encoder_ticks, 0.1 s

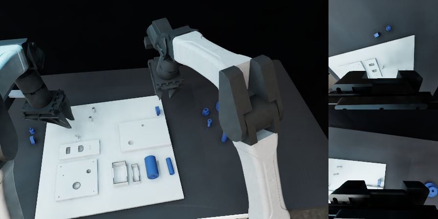R joints 19 125 110 -51 3 12, 456 -89 96, 40 9 -91, 13 -99 -4, 31. L joints 1 123 106 -74 6 -77, 399 196 94, -2 -9 -100, 98 -21 0, 26. Camera -115 0 707, 64 -10 -76, -15 -99 0
2267,3466,3295,1471,2079,2183,31,2056,3443,3250,1201,2111,1173,26

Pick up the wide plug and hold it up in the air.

2297,3528,3396,1425,2103,2201,31,2056,3443,3250,1201,2111,1173,27
